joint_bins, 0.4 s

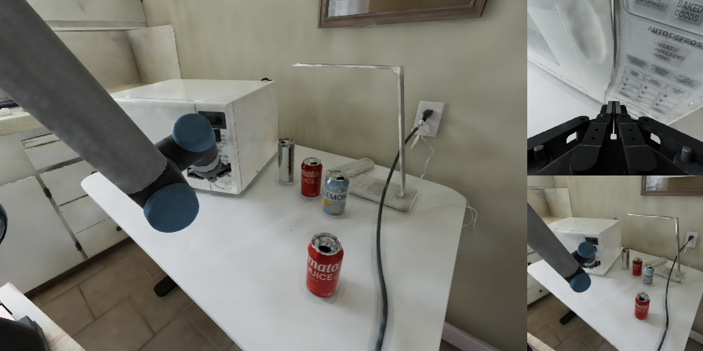R joints -200 -68 135 -175 -52 -61, 540 107 91, 44 50 -75, 74 -67 -1, 1. Camera 153 -425 455, 66 56 -50, 62 -78 -5

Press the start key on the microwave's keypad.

129 129 126 128 128 129 0
